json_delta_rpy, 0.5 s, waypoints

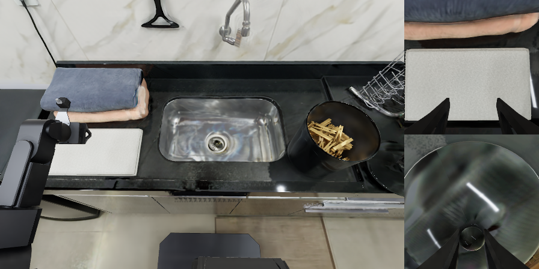R 408 -693 211, 15 -15 -98, -70 -72 0, 29. L 454 468 315, 42 1 -91, 1 -100 0, 59. Camera 132 35 931, 47 2 -88, 2 -100 -1

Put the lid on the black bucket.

{"right": {"position": {"x": -1.3, "y": -10.5, "z": 70.8}, "rotation": {"roll": 0.3, "pitch": 0.0, "yaw": 3.4}, "grip": 0.00}}
